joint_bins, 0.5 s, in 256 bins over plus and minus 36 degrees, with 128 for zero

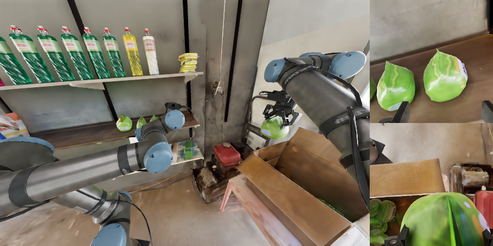R joints -93 -89 -69 -116 101 242, 430 -404 479, -5 22 -97, 91 41 5, 75. L joints 29 -110 112 -108 -25 -58, 511 168 481, 86 33 -39, 26 -94 -22, 87. Camera -101 -26 761, 89 14 -43, 12 -99 -7

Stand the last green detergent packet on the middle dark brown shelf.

128 128 128 128 128 128 103 120 152 113 80 78 175 254
